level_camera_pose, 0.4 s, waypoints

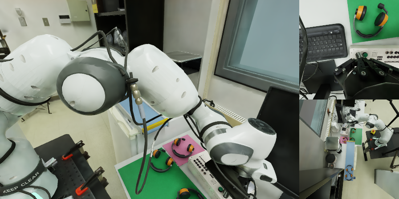R 295 604 313, -1 100 0, -40 -1 92, 0. Camera 697, -1 50 87, 100 1 0
R574651328499600500460499592000

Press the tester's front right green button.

R573657328499600500460500592000
